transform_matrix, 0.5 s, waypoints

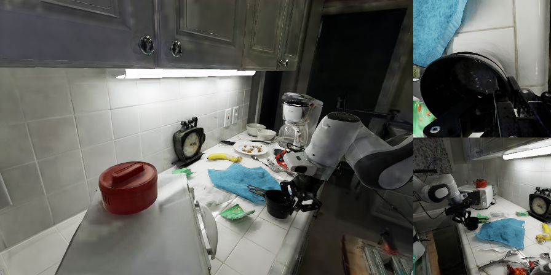R 345 -89 46, 21 -7 -97, -92 31 -22, 7. Camera 379 532 489, 39 -86 -34, -90 -43 4
matrix: -0.322 -0.923 0.212 0.345 -0.947 0.313 -0.075 -0.089 0.003 -0.225 -0.974 0.046; gripper: 0.007

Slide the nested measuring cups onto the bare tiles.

matrix: -0.323 -0.919 0.225 0.346 -0.946 0.315 -0.074 -0.090 -0.003 -0.237 -0.972 0.037; gripper: 0.040
